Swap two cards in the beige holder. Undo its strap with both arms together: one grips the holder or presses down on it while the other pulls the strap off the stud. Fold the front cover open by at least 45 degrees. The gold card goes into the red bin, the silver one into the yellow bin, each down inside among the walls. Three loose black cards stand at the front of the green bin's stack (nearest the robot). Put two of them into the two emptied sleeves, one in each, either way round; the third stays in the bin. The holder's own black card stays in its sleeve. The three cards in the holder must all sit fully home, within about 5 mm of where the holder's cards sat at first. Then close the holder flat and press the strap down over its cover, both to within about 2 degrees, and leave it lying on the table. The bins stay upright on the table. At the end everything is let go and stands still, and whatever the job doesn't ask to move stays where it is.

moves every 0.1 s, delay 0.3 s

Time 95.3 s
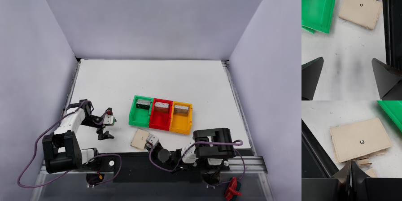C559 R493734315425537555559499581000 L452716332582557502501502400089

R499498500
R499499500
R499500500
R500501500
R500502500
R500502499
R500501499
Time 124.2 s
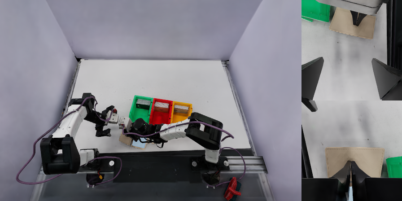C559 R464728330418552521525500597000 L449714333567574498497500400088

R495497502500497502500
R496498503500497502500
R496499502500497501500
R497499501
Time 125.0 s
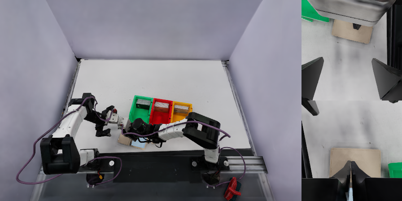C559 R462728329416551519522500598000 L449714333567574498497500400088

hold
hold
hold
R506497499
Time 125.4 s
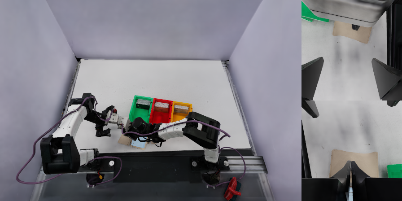C559 R462728330416551518521500598000 L449714334567574498497500400088

R511492497
R521484494
R531476492
R542474489500500498500 L504501499
R547477488499500497500 L508503498500502500500
R544489488499500495500 L509503497
R548502487497500492500 L514506494499503500500
R551509486497500491500 L516508492499503500500
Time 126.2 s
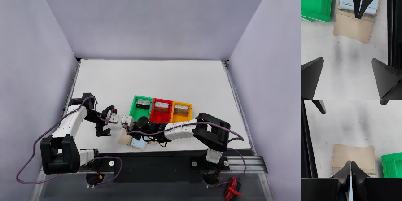C559 R469719329415549520522499598000 L449714334567574499497501400088

R557512485497500490500 L519510490498504500500
R545509488497500492500 L514510490
R543511488498499493523 L519512490498503501500
R542516488498499493523 L523513489498504501500
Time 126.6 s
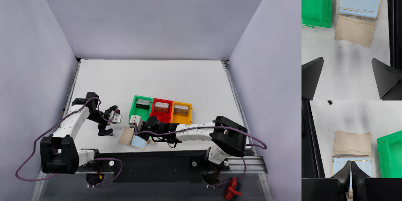C559 R480717327417551520522499597000 L453715334567574496492502400088

R547521486497499492520 L526515488499505502500
R540521487497499494528 L523514490499504502500
R530520490498499495527 L518514493500502502500
R524522491498499496519 L515513495500501503500
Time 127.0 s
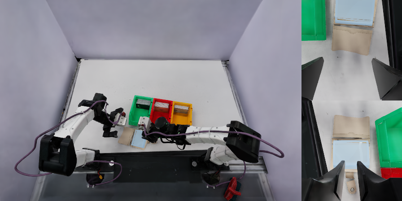C559 R492718324419555519522499597022 L461718331567574489483501401088

R520520492498499497500 L511513495499501503500
R515513494 L505512496499499504500
R509508496 L502512496499499504500
R504506497 L501512495499499504500
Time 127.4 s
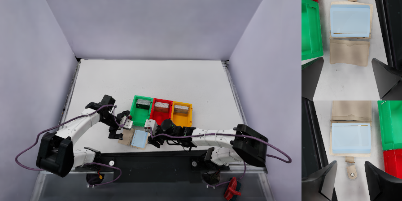C559 R499722323421558518522499598049 L467719330567573487479502402088

R503509497 L502512494499500504500
R504512496 L502513494499500504500
R504516496 L501513494499500504500
R505515496 L500513494499500504500
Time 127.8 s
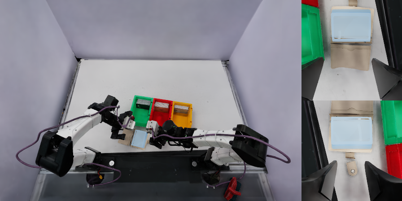C559 R500724322421558518522500598049 L469720330567573487478502402088

R505512496 L498512495498500504500
R506508496 L496511496499499504500
R506507495 L495510496499499504500
R507508495 L495509496499499504500
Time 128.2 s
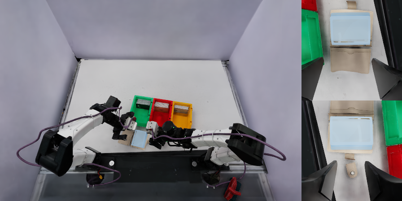C559 R500727323420558518522500598049 L471720329566574486477502403088

R507508495 L495509496499499504500
R506507496 L496508496499499503500
R503503497 L497505497
L499502499
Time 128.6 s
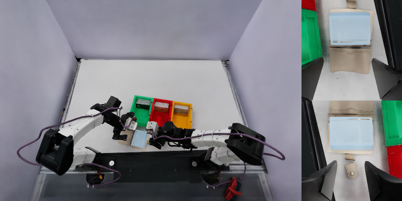C559 R500728322420558518522500598049 L471722329565574485477501403088

hold
hold
hold
hold
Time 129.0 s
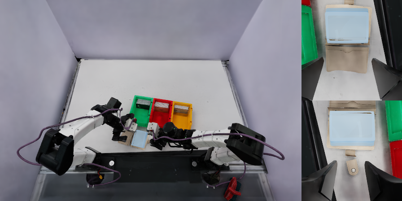C559 R501729322421559518522500598049 L470723328564576485478500402088

R497503502
R495507504
R494510504501501500500 L505503499
R496514503 L510507498
R497512502 L516511497
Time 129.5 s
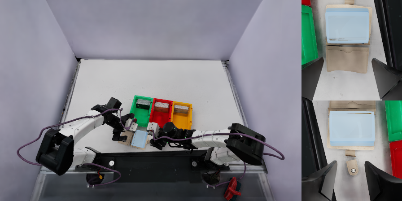C559 R501728322420558518522500598049 L470723328564576485478500402088

R499510503 L517513498
R499508503 L515512502
R499509503 L513512504
R500510503 L510511505501497501500
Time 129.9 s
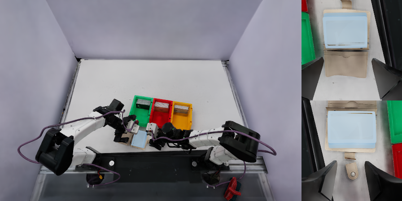C559 R500732322421558518522500598049 L473725327564575484476500403088

R500510503 L508510503
R501508502 L506509503
R501505503 L505510503
R501504502 L504509503
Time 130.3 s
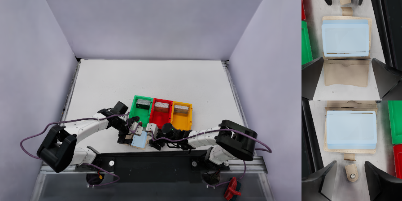C559 R499733323420558518522500598049 L477728326564576485476500403089

R501505502500501498495 L503509502
R502505502500501498495 L503509503
R502505502500501498490 L502508503
R501503502500501499490 L502507502
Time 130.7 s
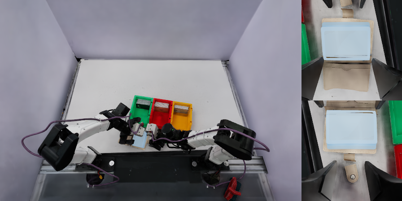C559 R499734323420557518522500598048 L478730326564576485477500403088

R500501502500501499490 L501504502
R500500501500501500490 L501503502
R500499501500501500490 L500503502
R500499501500501500490 L500503501
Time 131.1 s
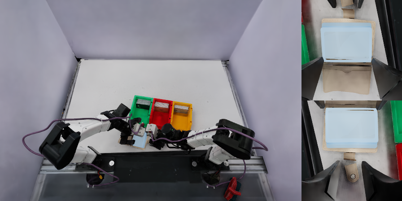C559 R500735323421558517522500598036 L479732326564576486478500403088

R500499501500500500490 L500503501
R499499501500500500490
R499499500500500500490
R499499499500500500490
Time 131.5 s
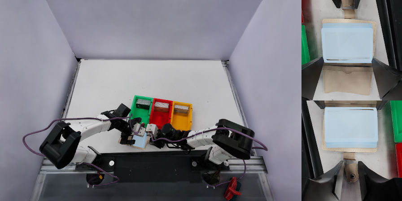C559 R500735323421559518522500598023 L479732327564576486478501402088

R499499500500500500495
R500499501500500500495
R500499501500500500495 L500502499499501498500
R499499500500500500505 L500505498498501496500
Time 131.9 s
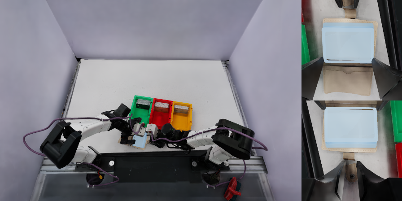C559 R500735323421559518522500598019 L479732327563576486478501402088

L501504499498501496500
L502501499499501496500
L503497500499501495500
L503497499499502496500
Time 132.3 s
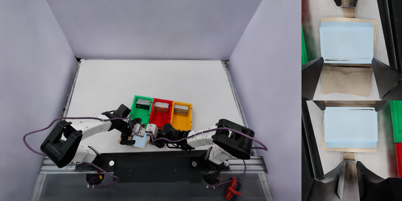C559 R500735323421559518522500598019 L479734326563576485478499402089

L503496499499502496500
L503496499499502496500
L502496499499501496500
L502497499499501497500
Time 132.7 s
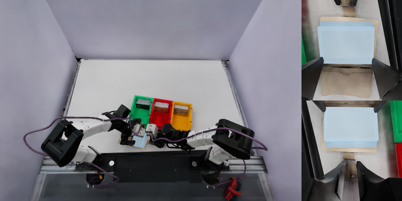C559 R500735323421559518522500598019 L479734326564576486478500402089

L501498499
hold
hold
hold
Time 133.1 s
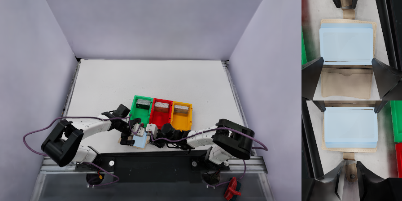C559 R500735323421559518522500598019 L479734326566573484477499403089

hold
L499501501
L499502501
L498503501
L498504501
L498505501
L499506500
L499505500
